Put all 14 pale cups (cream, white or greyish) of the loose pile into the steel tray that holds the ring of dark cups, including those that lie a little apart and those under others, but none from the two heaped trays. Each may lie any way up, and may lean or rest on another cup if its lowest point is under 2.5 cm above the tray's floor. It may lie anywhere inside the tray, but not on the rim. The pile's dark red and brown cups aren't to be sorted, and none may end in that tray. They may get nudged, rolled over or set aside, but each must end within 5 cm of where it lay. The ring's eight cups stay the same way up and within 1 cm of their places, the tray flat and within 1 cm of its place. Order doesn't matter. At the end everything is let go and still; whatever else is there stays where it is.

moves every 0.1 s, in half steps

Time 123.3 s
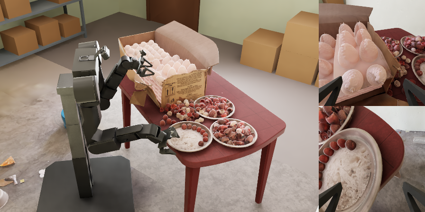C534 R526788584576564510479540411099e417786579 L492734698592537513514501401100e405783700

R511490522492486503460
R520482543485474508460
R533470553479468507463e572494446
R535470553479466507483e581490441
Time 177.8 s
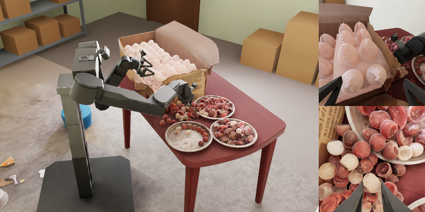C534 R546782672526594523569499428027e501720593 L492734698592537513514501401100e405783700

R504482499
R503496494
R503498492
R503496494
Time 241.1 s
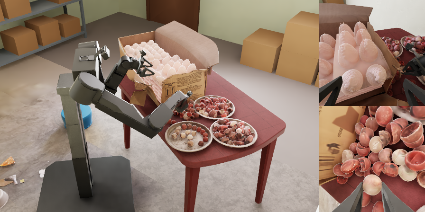C534 R529785663497584553570540441029e495737568 L492734698592537513514501401100e405783700

R506490497
R506488497
R505492495
R505494495
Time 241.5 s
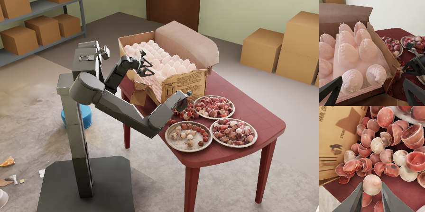C534 R529783664497584554570541441029e495737568 L492734698592537513514501401100e405783700

R505498493
R507498493
R505498497
hold
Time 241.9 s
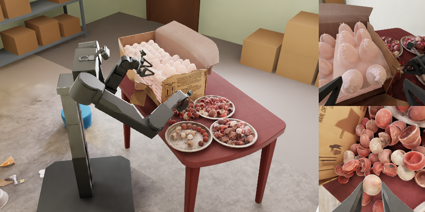C534 R530783663497584554569541441029e495737568 L492734698592537513514501401100e405783700

hold
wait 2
R504496470496512501500
R508490441494524501500
R503490450496516499500
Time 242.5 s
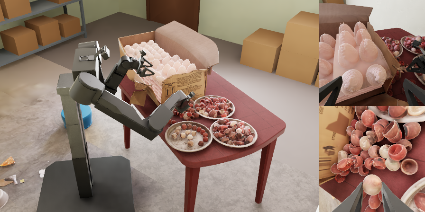C534 R532781658502585552563540433029e495736564 L492734698592537513514501401100e405783700

R497496453496514501500
R493502447494522501500
R493500452494518499500
R500504439492518501500
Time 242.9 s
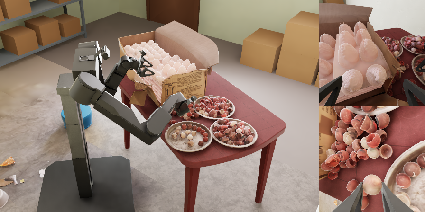C534 R533780646508588548552537423029e493736556 L492734698592537513514501401100e405783700

R500502439492522501500
R497504447494518499500e478520467
R498510443494520501500e476522466
R496514443495524503500
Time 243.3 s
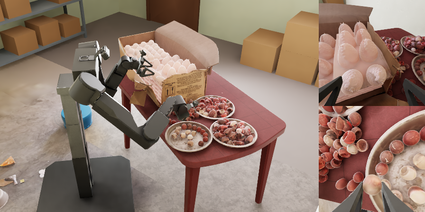C534 R535781633516590540537532413029e490738549 L492734698592537513514501401100e405783700

R497510447494518501500
R500522458494516499500
R495532475496516499500
R490540482496514501500
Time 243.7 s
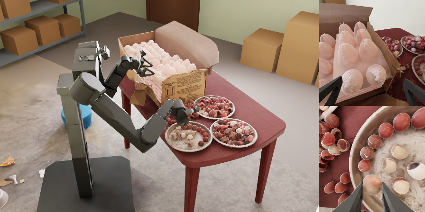C534 R535784625520592534525529408029e488739545 L492734698592537513514501401100e405783700

R492534483495510503500
R498520488496506501500
R499522494
R497526495
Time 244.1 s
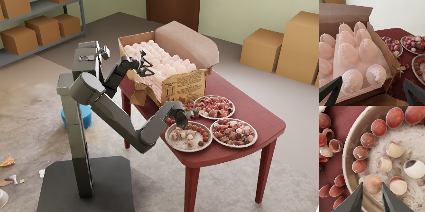C534 R535786624521592532521528406029e487741545 L492734698592537513514501401100e405783700

R494532497
R494530499
R496528499
R494526503
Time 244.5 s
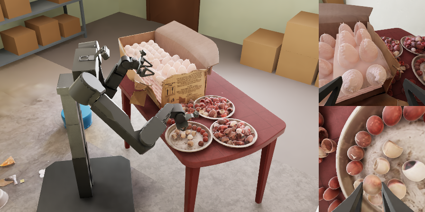C534 R536790623521592532521528406029e486742545 L492734698592537513514501401100e405783700

R494522503
R493516505
R495512503500498500514
R493512505500498500509
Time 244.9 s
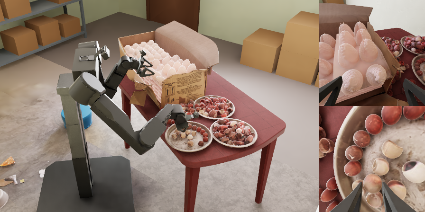C534 R536791623521592532521528406035e485743545 L492734698592537513514501401100e405783700

R493512505500500502505
R495508503
R498504502
R498504502
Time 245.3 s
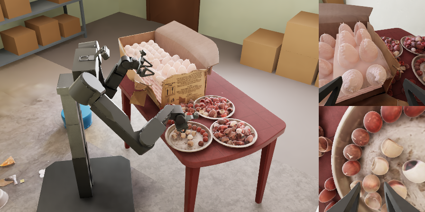C534 R535792623521592532521527406038e485743545 L492734698592537513514501401100e405783700

R498504502
R498504502
R498504502
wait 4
R506474503
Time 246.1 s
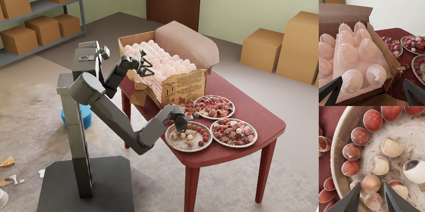C534 R535792622520593531520527406038e485743545 L492734698592537513514501401100e405783700

R511450506
R514432532501506494500
R511422562504514488500
R491444594505514491500
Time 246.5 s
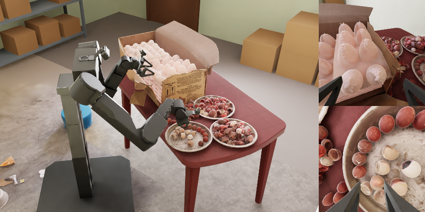C534 R537784627526593528509526404038e489741551 L492734698592537513514501401100e405783700

R482468600505512491500
R485484593503514492500
R492492584503518492500
R498500574501518494500
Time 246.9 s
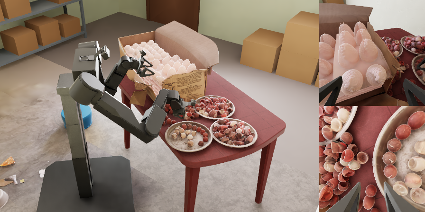C534 R536781644535590526498529404038e491744567 L492734698592537513514501401100e405783700

R497504562501514496500
R499506548500512498500e487522563
R498504528500508500500e487520538
R499512522504504503500
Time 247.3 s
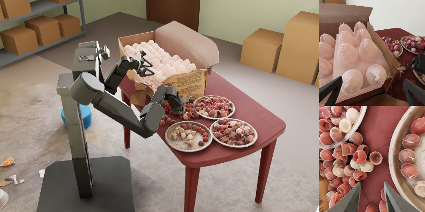C534 R536783652539589523491528404038e489748579 L492734698592537513514501401100e405783700

R509512511
R511512510502504500500
R506508513
R504504517
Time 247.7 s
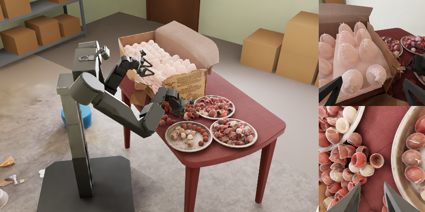C534 R537786653539590522489528405038e488750581 L492734698592537513514501401100e405783700

R506506513
R507506511
R505504511502502500500
R503500510
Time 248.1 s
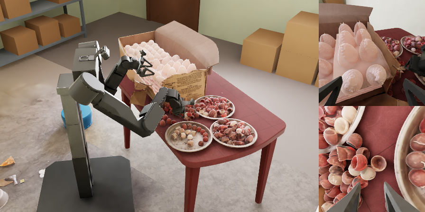C534 R538788654539589521489528405038e487751583 L492734698592537513514501401100e405783700

R501496508
R501492504
R501492504
R501492504
R501492504
R501492504
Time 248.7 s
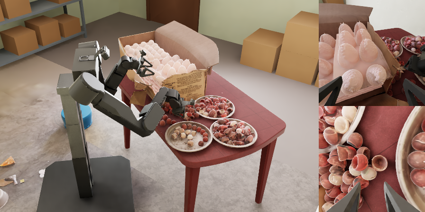C534 R538788655539590522488528405038e487751583 L492734698592537513514501401100e405783700

R502494502
R500496502
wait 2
R505508507500500500495
R510518512500500500495
R509526511
R507526505
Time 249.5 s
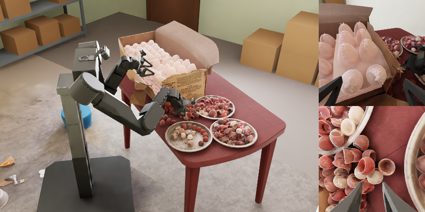C534 R540788658540589524490530405033e486751586 L492734698592537513514501401100e405783700

R504526499
R502528498
R500528500
R500528500
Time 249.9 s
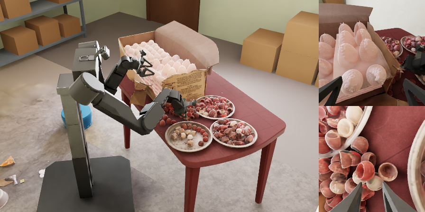C534 R542792658540589523490530405033e486752587 L492734698592537513514501401100e405783700

R500524500
R498520498
R497516495
R497514495
